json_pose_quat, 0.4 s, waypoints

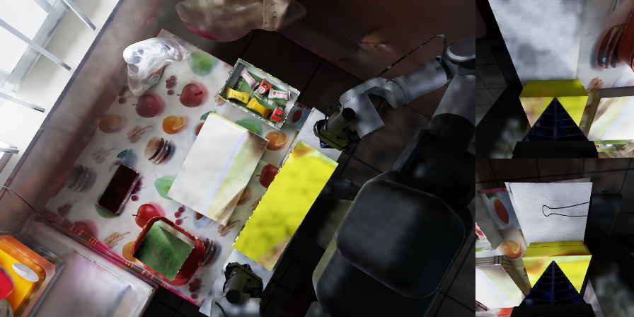R 156 -216 103, 1 17 -99, -100 3 -1, 0. L 174 244 101, -1 -17 -99, 100 -4 -1, 0. Camera 330 31 1302, 4 -6 -100, -86 -51 0
{"right": {"position": [0.156, -0.216, 0.103], "rotation": [0.065, -0.694, 0.715, 0.057], "gripper": 0.000}, "left": {"position": [0.174, 0.244, 0.101], "rotation": [0.055, 0.719, 0.690, -0.062], "gripper": 0.000}}

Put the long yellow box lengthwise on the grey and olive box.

{"right": {"position": [0.150, -0.210, 0.055], "rotation": [0.063, -0.689, 0.720, 0.058]}, "left": {"position": [0.169, 0.231, 0.053], "rotation": [0.056, 0.719, 0.690, -0.065], "gripper": 0.001}}
